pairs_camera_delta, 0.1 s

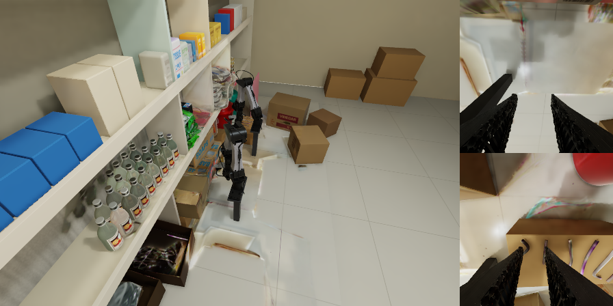R 86 -276 2199, -4 73 68, 24 -66 71, 36. L -6 164 1538, 0 77 64, 24 -62 75, 53. Camera 1370, 0 -77 -64

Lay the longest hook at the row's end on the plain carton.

R: position x=+43 y=-46 z=-24 rotation rx=-1.2 ry=+1.3 rz=-0.4 grip=+12 | L: rotation rx=-0.1 ry=+0.1 rz=+0.0 grip=+1
